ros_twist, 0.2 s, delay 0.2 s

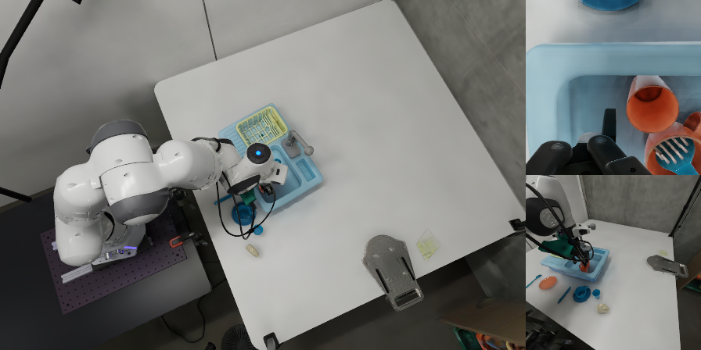R 518 -36 138, 1 -2 -100, -11 99 -2, 63. Camera 380 -343 1449, 11 25 -96, 91 -42 0

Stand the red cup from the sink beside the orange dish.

twist: {linear: {x: 0.003, y: 0.004, z: -0.002}, angular: {x: 0.01, y: -0.01, z: 0.00}}
gripper: {position: 0.062}
